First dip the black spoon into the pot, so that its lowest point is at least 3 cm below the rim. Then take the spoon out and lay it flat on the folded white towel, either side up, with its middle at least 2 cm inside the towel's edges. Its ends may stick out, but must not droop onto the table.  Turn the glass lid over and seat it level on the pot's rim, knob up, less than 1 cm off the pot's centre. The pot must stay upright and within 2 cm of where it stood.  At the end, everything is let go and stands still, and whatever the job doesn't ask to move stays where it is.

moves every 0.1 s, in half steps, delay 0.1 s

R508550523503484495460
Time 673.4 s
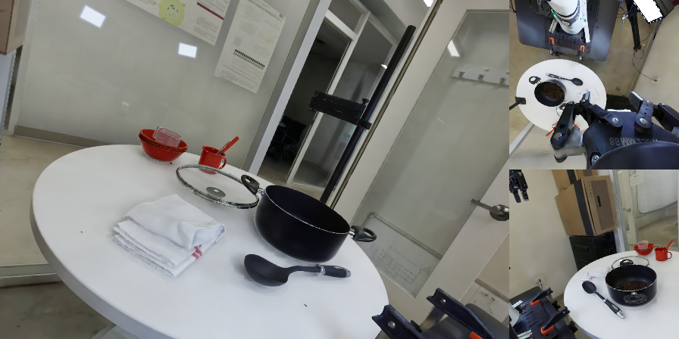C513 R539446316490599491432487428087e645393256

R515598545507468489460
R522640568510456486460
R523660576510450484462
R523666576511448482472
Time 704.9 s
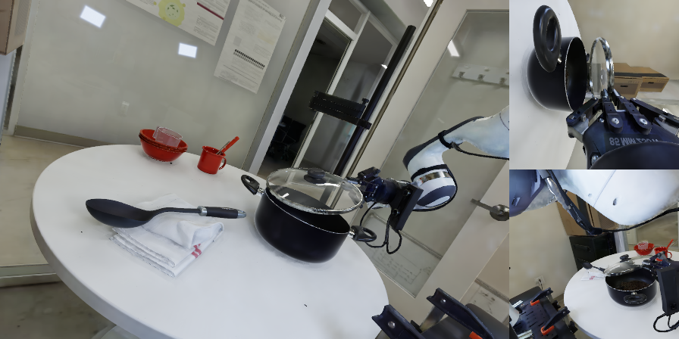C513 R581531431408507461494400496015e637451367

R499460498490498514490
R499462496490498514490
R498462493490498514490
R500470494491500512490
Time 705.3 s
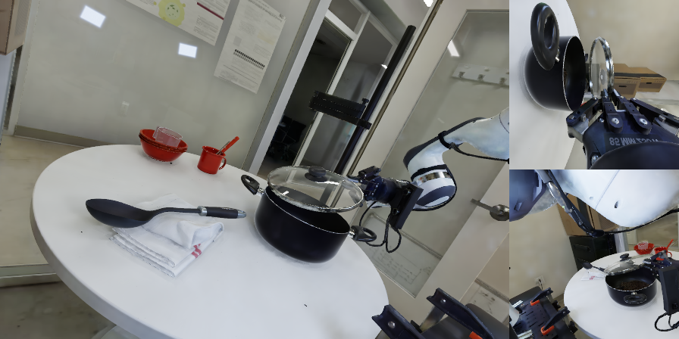C513 R581529431408504460497400498015e638452367

R501482498494502509490
R501492498
hold
hold
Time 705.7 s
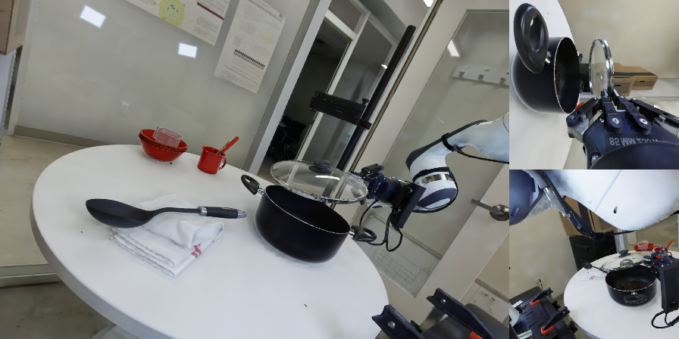C513 R582526431408499461501400500015e639453367

R496500499
R496500499
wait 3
R502522501
R506538502
R508550502
R509550504
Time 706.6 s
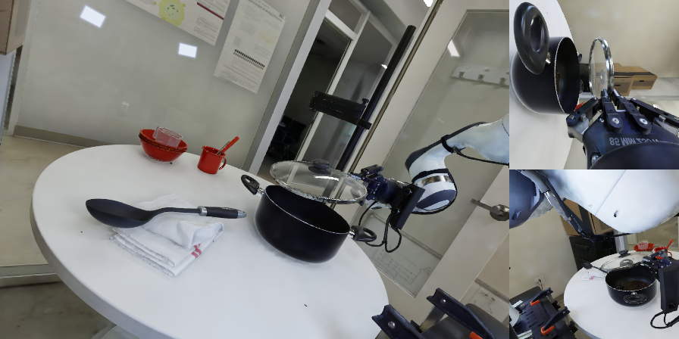C513 R582528431408498461502400501015e639455367

R509548504
R507542504
R507534504
R506532502503496497490
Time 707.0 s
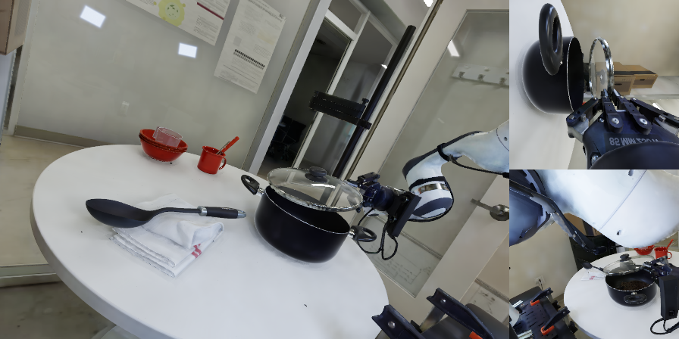C513 R582533431407497462502400502015e639459367

R504530501503496497490
R504528499503496497490
R503528497503494497490
R505528497503494497490
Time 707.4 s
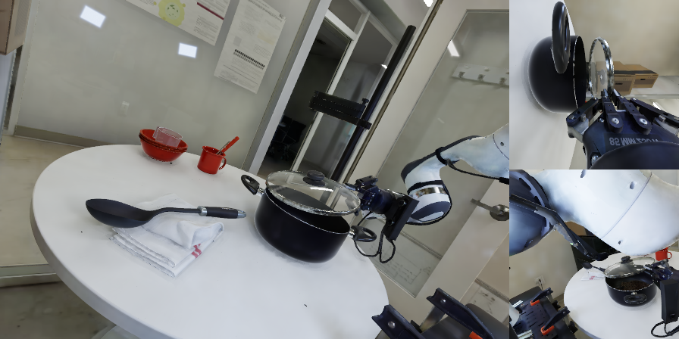C513 R582536432407497463502400502015e639462367

R505524497503494497490
R505518495503494497490
R505514495502494494490
R506512493502494494490
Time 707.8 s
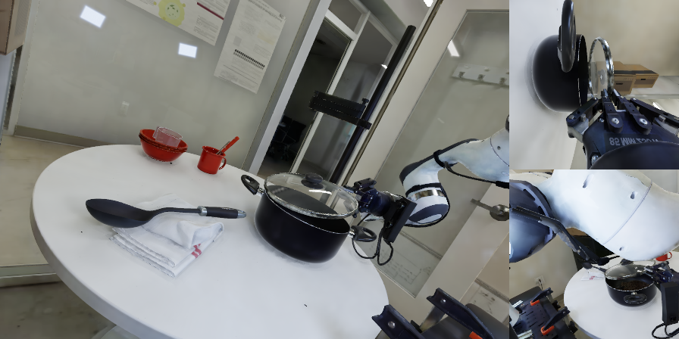C513 R582538432407497463502400501015e639464367

R506510493502494494490
R504510493501494496490
R504510493501494496490
R503508495
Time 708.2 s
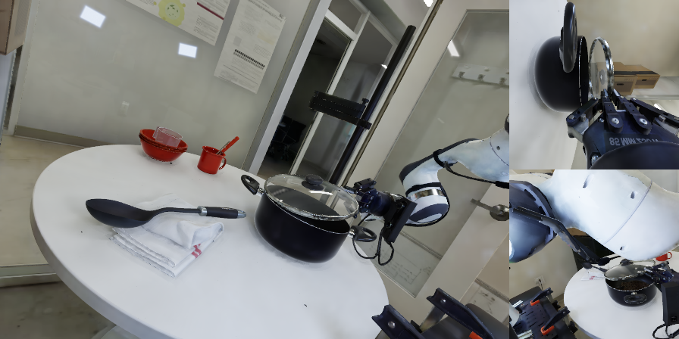C513 R582538432408499461501400501015e638465367

R501506498
hold
hold
hold
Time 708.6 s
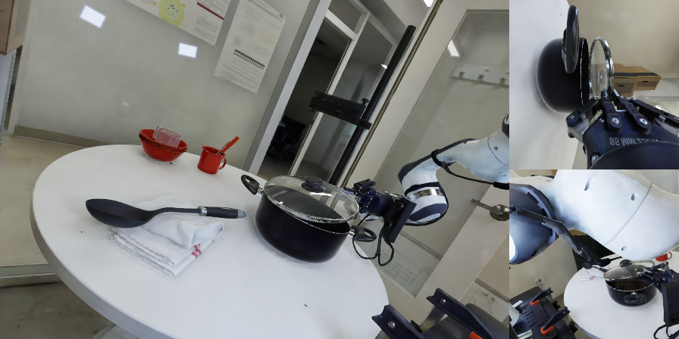C513 R582539432408499460500400501015e638466367

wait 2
R502504501
R502508501
R502504501500502500514
R500498500500502500510
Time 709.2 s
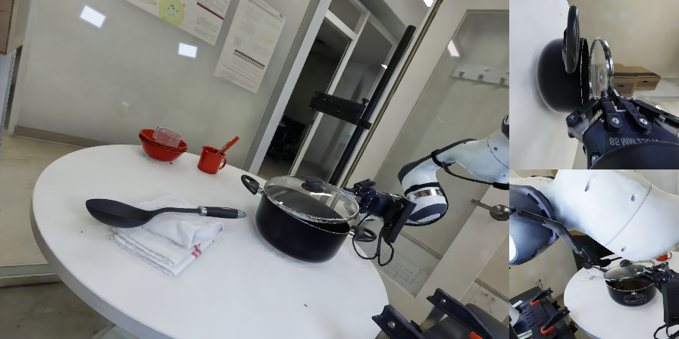C513 R582539431408499460501400501015e638466367

R498500499505502489515
R498504499510502478507
R496510499514502469510
R497516497518502461505
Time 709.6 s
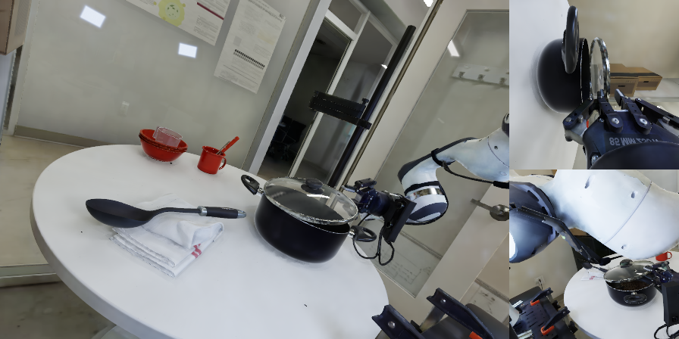C513 R582539432408504460496400500031e637462368

R496518493521502458509
R497522489521502458505
R498524483521502458508
R499526479521500458505
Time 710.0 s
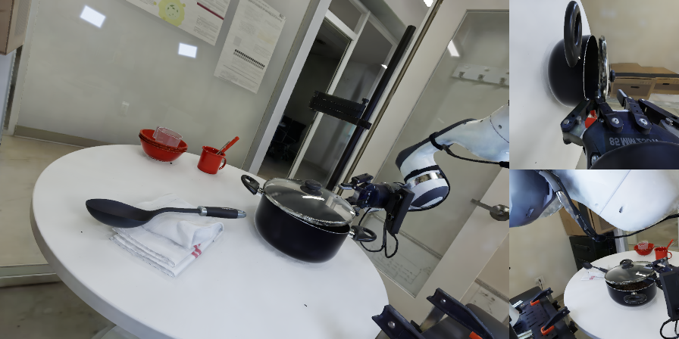C513 R581541434411523461479403492042e634452368

R515520483516500469500
R530514487512500478500
R545512495509502488500
R557514505508502492500
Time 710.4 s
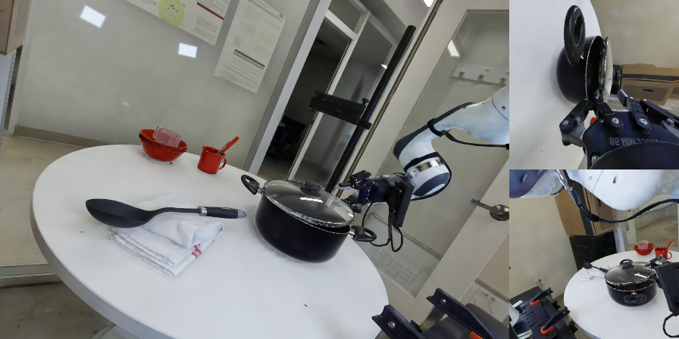C513 R582542433414533461468406489046e631444368

R569500514508502494500
R579482523507502496500
R576450524512500487513
R571430523512500476513
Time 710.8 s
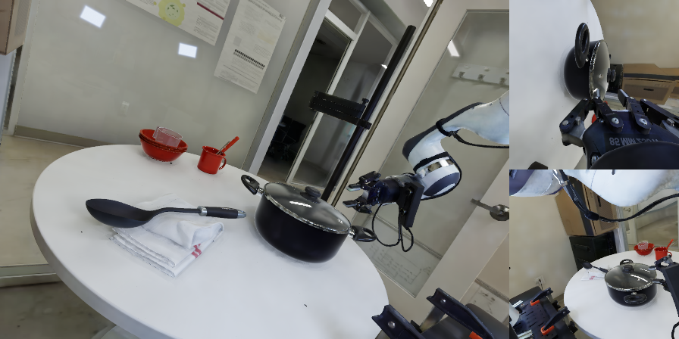C513 R591539436414535463467406487049e633442367

R548410513514500469520
R532394504515498465511
R517426492511500472510
R508468484508500477500
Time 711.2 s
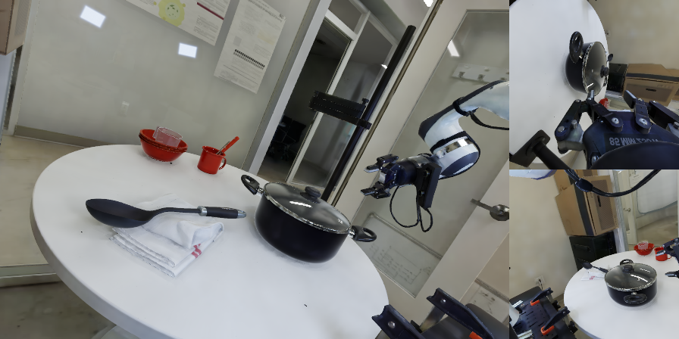C513 R597522441419547465458412481069e633433364

R505508481504502485500
R507532481503504488500
R510538486504504491500
R511532490504504491500
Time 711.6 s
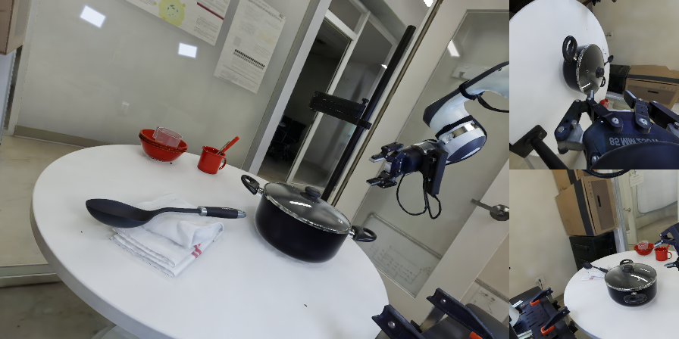C513 R597520439421549464455413481069e632427362

R508522492506502493500
R506512493505500495500
R502506494
R501502496
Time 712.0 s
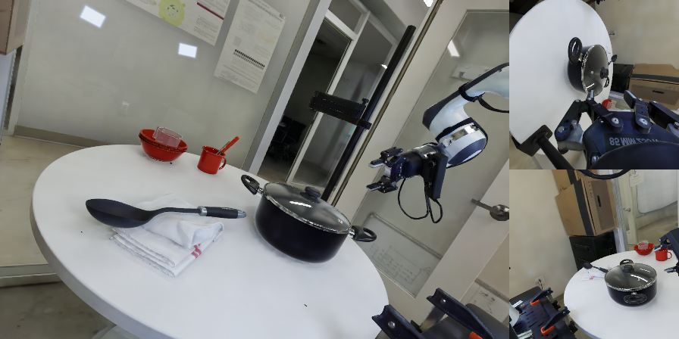C513 R598523438422552466452415480069e631426361

R498502499
hold
hold
hold
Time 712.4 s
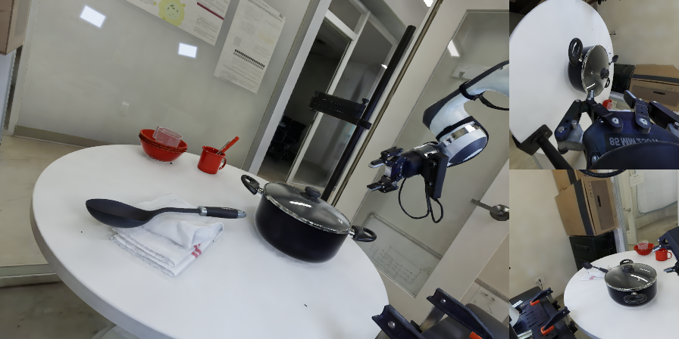C513 R598523438422553466452415479069e631425361

hold
hold
hold
hold
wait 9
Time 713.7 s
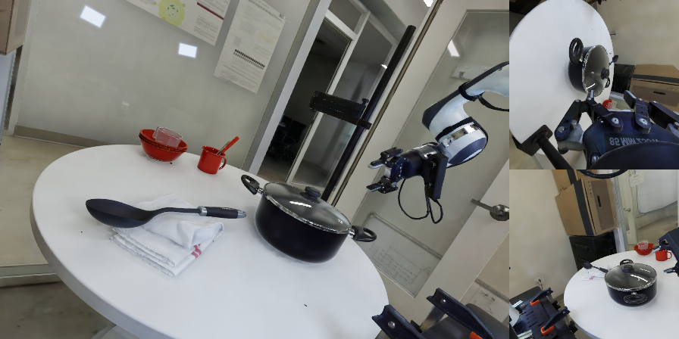C513 R598523438422553466452415479069e631425361

hold
hold
hold
hold
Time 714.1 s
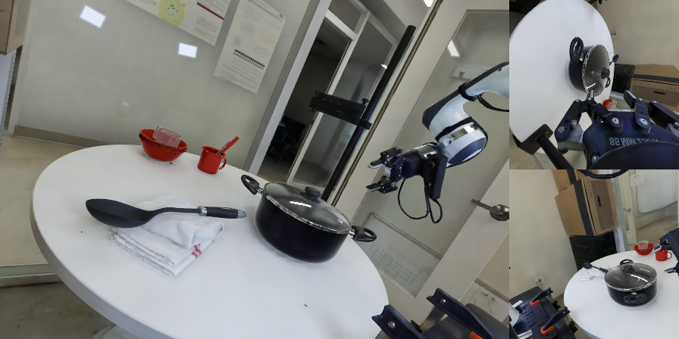C513 R598523438422553466452415479069e631425361

hold
hold
hold
hold
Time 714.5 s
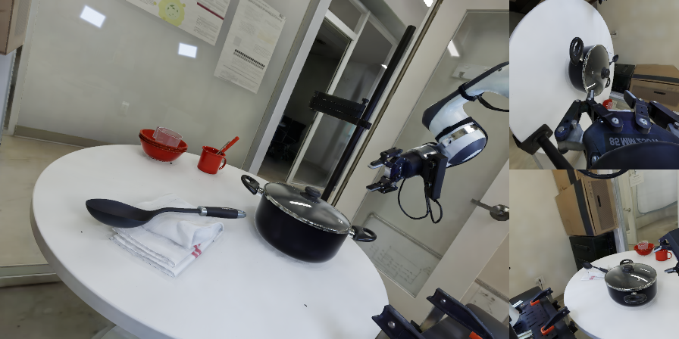C513 R598523438422553466452415479069e631425361

hold
hold
hold
hold
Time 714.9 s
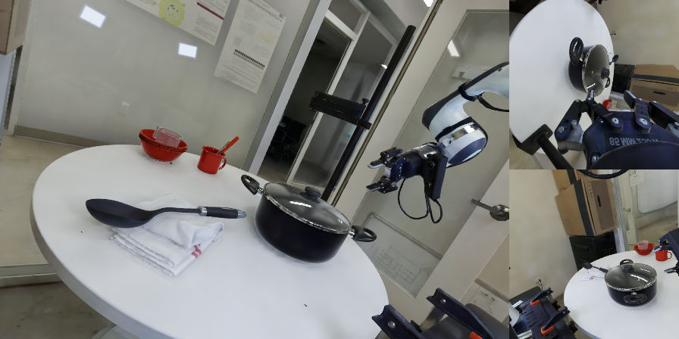C513 R598523438422553466452415479069e631425361

hold
hold
hold
hold
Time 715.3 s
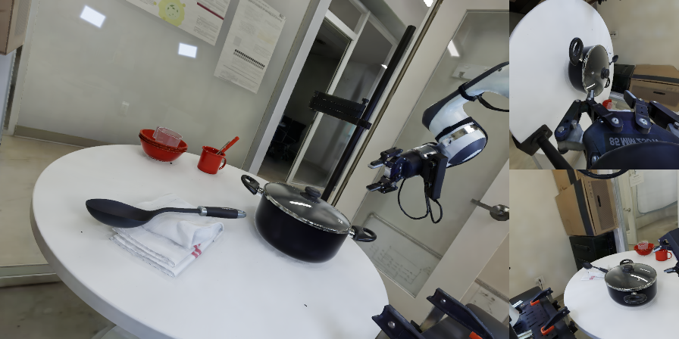C513 R598523438422553466452415479069e631425361

done
